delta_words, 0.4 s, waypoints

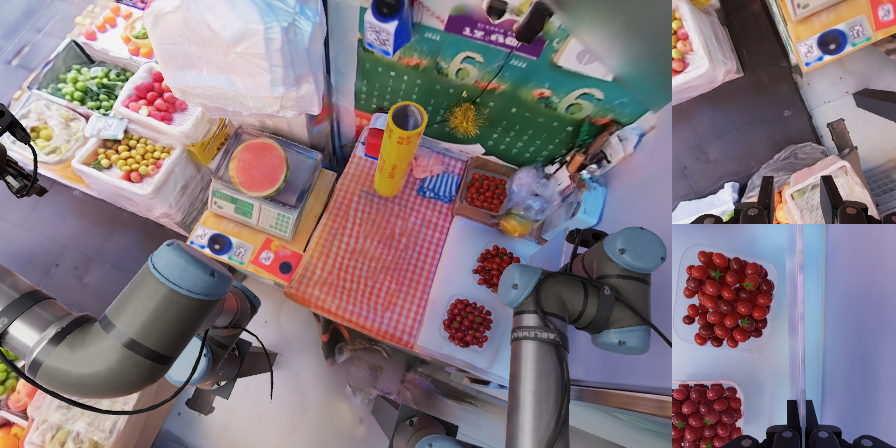R 508 872 144, 13 99 -4, 93 -13 -35, 4. L -644 725 346, 0 100 1, 73 0 -69, 33. Camera 1126, 0 94 34, 100 0 0

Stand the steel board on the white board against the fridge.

R right 2 down 15 near 1 tipaway 0 open 10 L right 0 open 1
